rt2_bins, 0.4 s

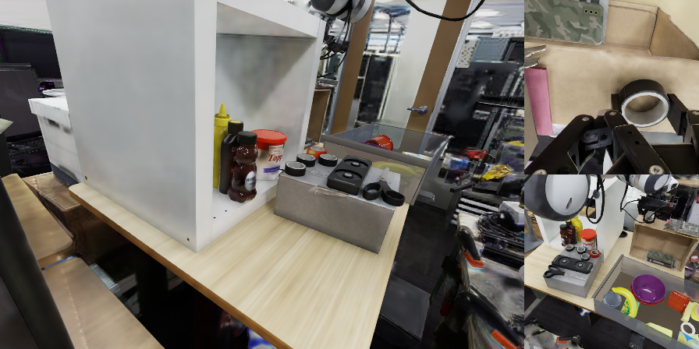R 721 -256 254, 29 2 -96, -7 100 1, 46. Camera 310 588 313, 46 -79 -40, -84 -54 10

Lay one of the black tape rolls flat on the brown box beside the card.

0 127 128 129 127 129 130 77
